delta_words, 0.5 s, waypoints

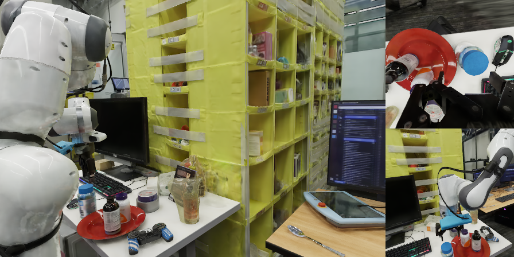R -453 326 947, 0 100 3, -63 -3 77, 88. Camera 496, -1 13 99, 100 4 0

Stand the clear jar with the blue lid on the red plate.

R left 25 down 11 away 17 tipnear 2 close 1
